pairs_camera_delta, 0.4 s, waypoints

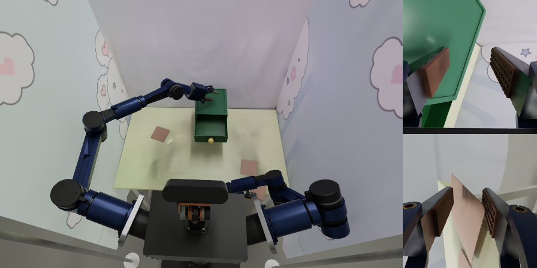R 276 341 1274, 87 27 41, -49 45 75, 32. L 68 -214 1300, 69 3 72, 56 -66 -50, 45. Camera 1282, -1 -52 -85

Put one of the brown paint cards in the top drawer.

R: position x=+6 y=-13 z=-20 grip=-19 | L: grip=+1
